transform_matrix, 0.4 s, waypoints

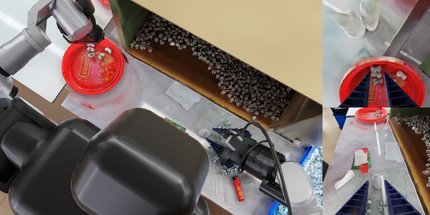R 266 -114 73, 4 83 -56, 100 -5 0, 35. L 318 382 38, 14 8 -99, 53 -85 0, 30. Camera 87 -45 1139, 15 10 -98, 54 -84 0
right matrix: 0.029 0.999 0.037 0.266 0.561 -0.047 0.826 -0.114 0.827 -0.003 -0.562 0.073; gripper: 0.035
left matrix: 0.838 0.528 0.136 0.318 0.522 -0.849 0.081 0.382 0.158 0.003 -0.987 0.038; gripper: 0.030

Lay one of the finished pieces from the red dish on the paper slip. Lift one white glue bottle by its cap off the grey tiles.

right matrix: 0.025 0.999 0.032 0.267 0.555 -0.041 0.831 -0.095 0.832 -0.003 -0.555 0.061; gripper: 0.028
left matrix: 0.842 0.523 0.133 0.317 0.517 -0.852 0.078 0.384 0.154 0.003 -0.988 0.020; gripper: 0.023
